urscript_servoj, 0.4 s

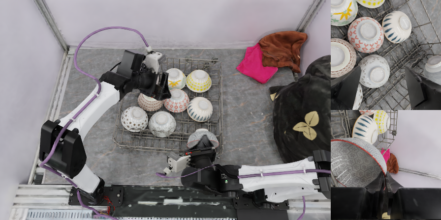R joints 86 70 34 -12 67 -41, 177 -88 176, 93 22 -30, 30 1 95, 4. L joints -25 94 78 -30 25 -3, 357 64 204, 41 -66 -63, -61 -71 34, 73. Camera -143 26 978, 48 2 -88, 2 -100 -2
servoj([1.5042, 1.2277, 0.5973, -0.2014, 1.1636, -0.7220]) # right
rq_move(243) # right
servoj([-0.4311, 1.6322, 1.3684, -0.5203, 0.4346, -0.0584]) # left
rq_move(37) # left

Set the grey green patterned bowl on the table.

servoj([1.4325, 0.9933, 0.4869, 0.2960, 1.0277, -1.4191]) # right
rq_move(255) # right
servoj([-0.3475, 1.7723, 1.6244, -0.6793, 0.8829, -0.2368]) # left
rq_move(34) # left
